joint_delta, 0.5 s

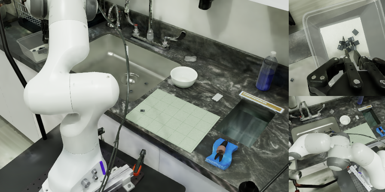R joints 43 51 15 -67 6 116 76, 407 642 69, -25 16 -95, 45 89 3, 19. Camera -439 -544 830, 64 44 -63, 57 -82 1

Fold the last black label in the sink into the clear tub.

R401387475393503464477535
